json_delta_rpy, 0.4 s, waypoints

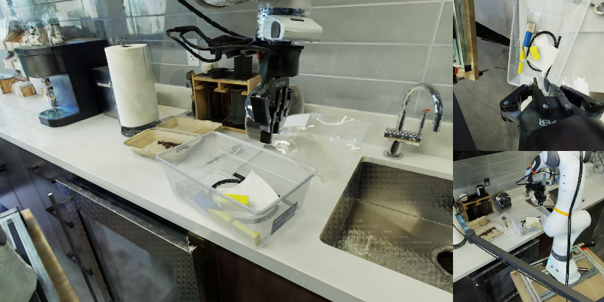R 481 -138 196, -15 1 -99, 97 18 -14, 24. Camera 81 -439 419, 61 65 -45, 71 -70 -6

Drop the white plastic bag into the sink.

{"arm": {"position": {"x": 64.3, "y": -132.1, "z": -23.3}, "rotation": {"roll": -0.7, "pitch": 2.0, "yaw": 4.1}, "grip": 0.00}}
